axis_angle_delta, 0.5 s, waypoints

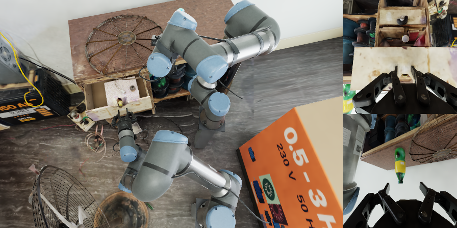R 263 -432 851, -7 -86 -50, 100 -8 0, 88. L 531 -232 462, 33 -88 -35, 94 35 0, 43. Camera 213 202 1499, 3 -39 -92, -100 -9 0

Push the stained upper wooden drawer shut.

right position: 0.0 0.0 0.0; gripper: 8.7
left position: 3.8 -10.3 0.1; rotation: -0.28 -0.94 -0.18 0.1; gripper: 4.2
